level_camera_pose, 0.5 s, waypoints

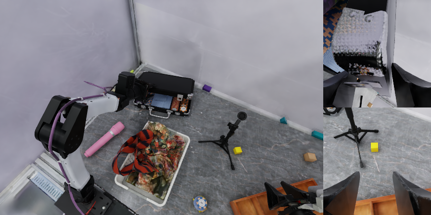R 368 608 111, -7 19 98, 100 1 7, 50. L -52 666 556, 41 56 72, 26 -83 49, 50. Camera 786, 0 83 56, 100 0 0
R592652278493519598600501507050 L487666389541556572526417549050

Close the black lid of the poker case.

R592652278493519598600502507050 L486677384543558569530418549046
